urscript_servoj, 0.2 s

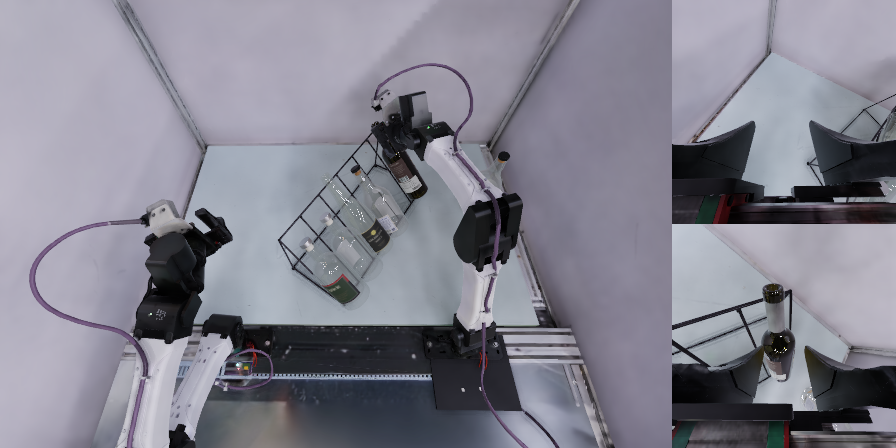R joints 18 119 114 -32 1 -24, 548 -146 219, 77 22 -59, 50 -80 34, 65. L joints -5 25 42 -33 -23 -20, 217 343 264, 92 30 -25, 36 -90 25, 86. Camera -121 11 856, 51 3 -86, 1 -100 -2
servoj([0.3155, 2.0702, 1.9876, -0.5599, 0.0207, -0.4174]) # right
rq_move(63) # right
servoj([-0.0808, 0.4397, 0.7396, -0.5782, -0.3957, -0.3528]) # left
rq_move(0) # left

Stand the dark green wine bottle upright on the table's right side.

servoj([0.3324, 2.1027, 2.0489, -0.5611, -0.0051, -0.4295]) # right
rq_move(65) # right
